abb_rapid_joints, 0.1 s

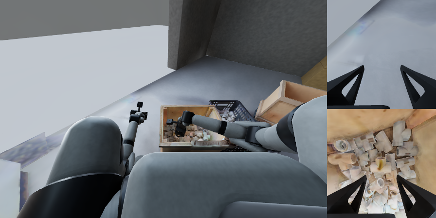R joints -26 30 -61 -103 -11 68 -44, 421 -56 109, 2 11 -99, 96 -28 -2, 75. L joints 6 14 0 -98 -1 39 -1, 593 273 122, 75 11 -65, -3 -98 -20, 89. Torso joints 16. Base. Camera 63 60 740, 69 0 -72, 0 -100 0
T_ROB_R: MoveAbsJ [-26.2,29.5,-61.0,-103.2,-11.1,68.2,-43.7], vmax, fine, tool0;
T_ROB_R: g_MoveTo 75.5;
T_ROB_L: MoveAbsJ [5.9,14.1,-0.4,-97.6,-0.5,39.1,-0.5], vmax, fine, tool0;
T_ROB_L: g_MoveTo 89.1;
Set_torso [15.5];
Set_base [0.0,0.0,0.0];

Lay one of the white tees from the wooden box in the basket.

T_ROB_R: MoveAbsJ [-25.7,28.4,-61.0,-101.8,-11.6,67.9,-43.3], vmax, fine, tool0;
T_ROB_R: g_MoveTo 76.3;
Set_base [-0.1,-0.1,0.0];
